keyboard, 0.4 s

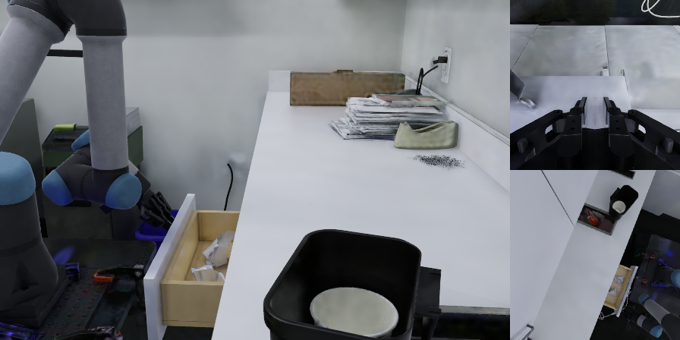R -205 525 1147, 66 75 -4, 6 0 100, 23. Camera 409, 0 31 95, 100 0 0

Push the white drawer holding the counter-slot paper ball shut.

> d20 s1 x1
